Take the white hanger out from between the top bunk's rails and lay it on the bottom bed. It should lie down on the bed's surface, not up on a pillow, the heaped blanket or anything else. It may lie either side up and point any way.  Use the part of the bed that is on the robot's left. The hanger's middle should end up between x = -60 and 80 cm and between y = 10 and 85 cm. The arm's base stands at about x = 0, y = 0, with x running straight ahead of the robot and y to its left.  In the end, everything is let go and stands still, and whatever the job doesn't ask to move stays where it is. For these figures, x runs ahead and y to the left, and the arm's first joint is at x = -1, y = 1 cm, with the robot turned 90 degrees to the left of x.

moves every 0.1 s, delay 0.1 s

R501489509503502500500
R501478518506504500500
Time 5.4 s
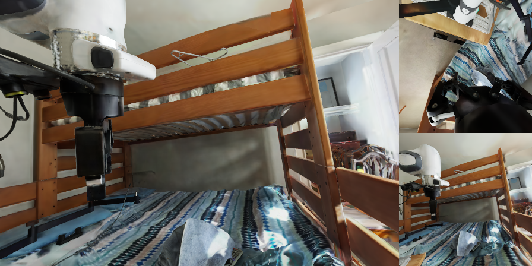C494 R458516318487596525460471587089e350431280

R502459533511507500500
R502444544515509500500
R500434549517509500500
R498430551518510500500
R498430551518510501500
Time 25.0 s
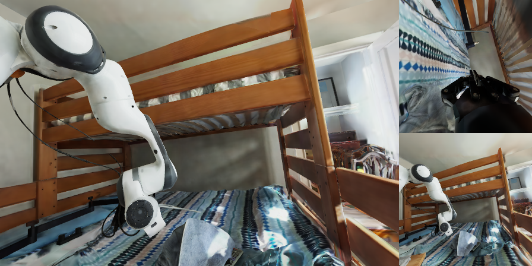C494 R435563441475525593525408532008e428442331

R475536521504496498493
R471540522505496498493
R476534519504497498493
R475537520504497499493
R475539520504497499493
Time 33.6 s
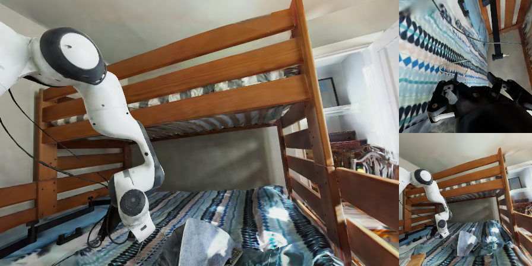C494 R421578437468551580511419557089e422442338

R502501503
R501501503
R501502502
R500502501
R500503500
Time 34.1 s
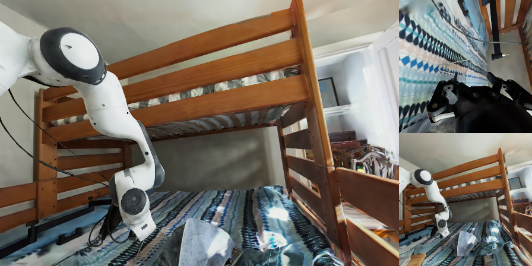C494 R421578438468551580511418557089e422442339

R499502500
hold
hold
hold
hold
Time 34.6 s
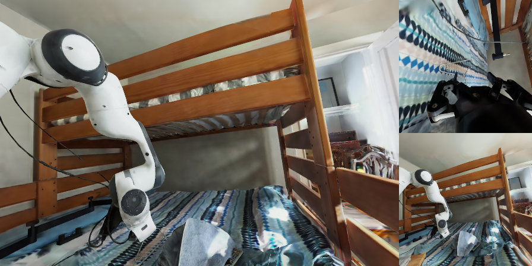C494 R421579438468551580511419557089e422443339

hold
hold
hold
hold
hold
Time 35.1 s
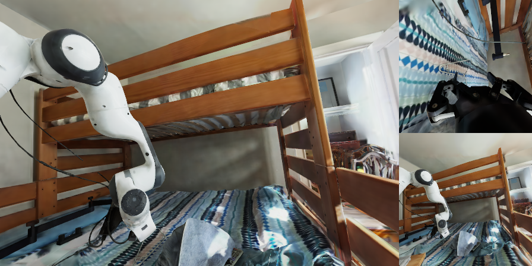C494 R421579438468551580511419557089e422443339

hold
hold
hold
hold
hold
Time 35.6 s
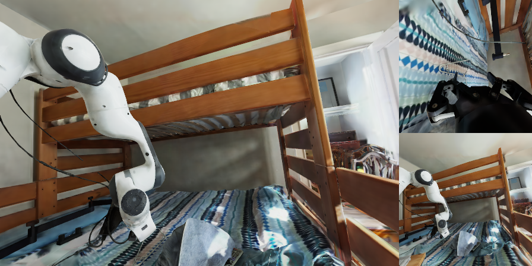C494 R421579438468551580511419557089e422443339

done
